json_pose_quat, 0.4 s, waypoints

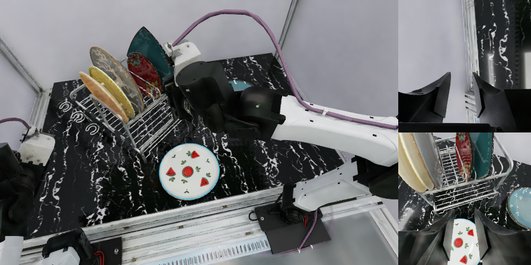R 262 -17 321, 88 36 -32, 39 -92 2, 30. L 186 412 200, 72 43 -54, -7 -74 -67, 36. Camera -120 2 716, 56 -11 -82, -20 -98 0
{"right": {"position": [0.262, -0.017, 0.321], "rotation": [0.108, -0.795, -0.166, -0.573], "gripper": 0.030}, "left": {"position": [0.186, 0.412, 0.200], "rotation": [0.321, -0.861, 0.171, -0.356], "gripper": 0.036}}

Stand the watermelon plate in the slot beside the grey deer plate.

{"right": {"position": [0.251, -0.114, 0.201], "rotation": [0.259, -0.882, -0.098, -0.381]}, "left": {"rotation": [0.320, -0.861, 0.172, -0.357]}}
